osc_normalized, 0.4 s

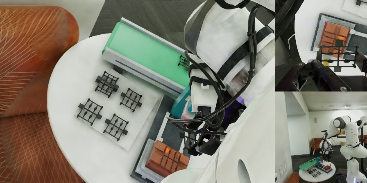R 287 -290 155, -1 4 -100, 91 -40 -3, 62. Camera 0 197 702, 52 -50 -69, -30 -86 40

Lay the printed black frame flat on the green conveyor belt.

[0.255, -0.201, 0.333, -0.010, -0.008, 0.334, 0.51]
